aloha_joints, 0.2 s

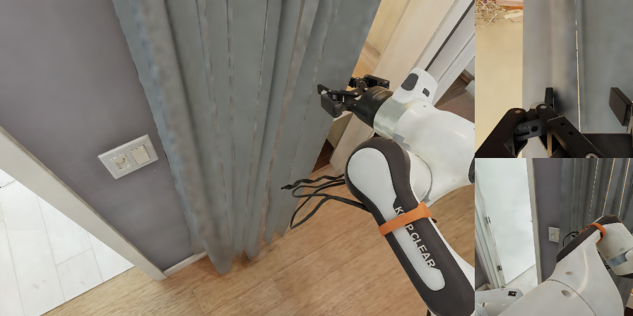R joints 44 -54 -73 -123 -12 156 -44, 530 -382 1280, 91 11 -41, -13 99 -1, 60. Camera 138 -7 1857, 44 -17 -88, -35 -94 0
[0.776, -0.944, -1.279, -2.146, -0.207, 2.720, -0.765, 0.69]

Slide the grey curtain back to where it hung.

[0.658, -0.909, -1.184, -2.307, -0.208, 2.812, -0.686, 0.68]
